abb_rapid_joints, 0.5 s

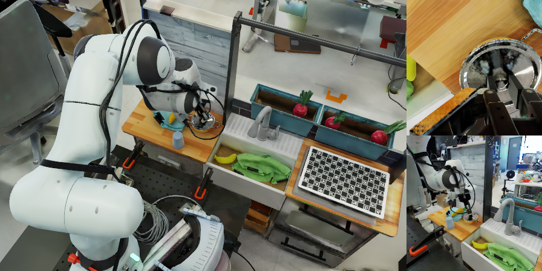R joints 18 59 -12 -104 2 171 46, 637 45 48, 17 -13 -98, 57 82 -1, 17. Camera -130 -338 1165, 51 25 -82, 44 -90 0
MoveAbsJ [18.0,58.8,-12.1,-103.6,2.0,170.6,45.6], vmax, fine, tool0;
g_MoveTo 17.5;

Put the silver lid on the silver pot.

MoveAbsJ [17.1,58.8,-11.2,-103.5,2.0,170.8,45.2], vmax, fine, tool0;
g_MoveTo 42.5;
